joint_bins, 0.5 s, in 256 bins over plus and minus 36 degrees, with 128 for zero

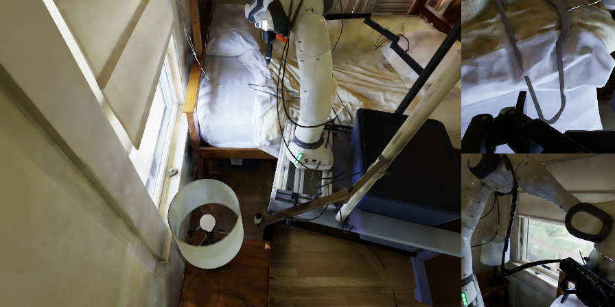R joints -11 22 -54 -109 15 108 -74, 262 -471 257, -16 20 -97, -4 98 21, 88. Camera 130 804 991, 17 -60 -78, -96 -27 0

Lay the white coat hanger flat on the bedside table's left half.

129 131 131 100 137 158 118 211
